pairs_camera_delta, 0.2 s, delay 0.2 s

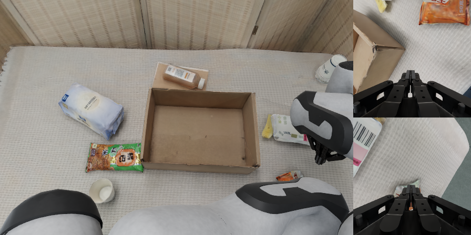R 446 128 779, 13 75 65, 47 54 -70, 1. L 252 242 716, -15 -10 98, 45 88 15, 1. Camera 876, 0 -41 -91

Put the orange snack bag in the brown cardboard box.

R: position x=+2 y=+20 z=+29 rotation rx=-3.0 ry=-0.7 rz=-4.4 grip=-1 | L: position x=+86 y=-7 z=+55 rotation rx=+2.6 ry=-3.6 rz=-4.1 grip=-1
